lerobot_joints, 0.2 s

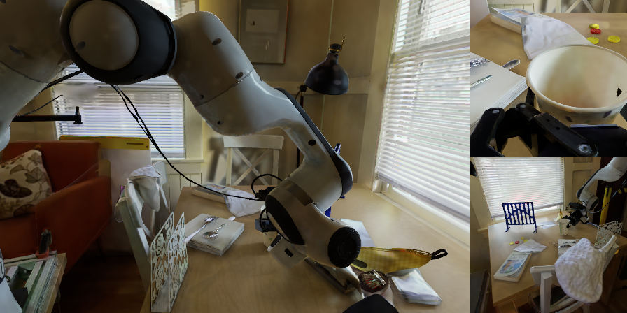R joints -19 50 8 -96 73 109 39, 658 92 83, 18 93 -33, 98 -20 -3, 81. Camera 266 -515 440, 39 89 -23, 92 -40 2
{"j1.pos": -19.4, "j2.pos": 50.2, "j3.pos": 8.1, "j4.pos": -96.5, "j5.pos": 72.5, "j6.pos": 109.2, "j7.pos": 38.8, "grip.pos": 92}

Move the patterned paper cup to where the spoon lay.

{"j1.pos": -19.4, "j2.pos": 50.1, "j3.pos": 8.2, "j4.pos": -97.2, "j5.pos": 73.4, "j6.pos": 110.5, "j7.pos": 36.3, "grip.pos": 100}
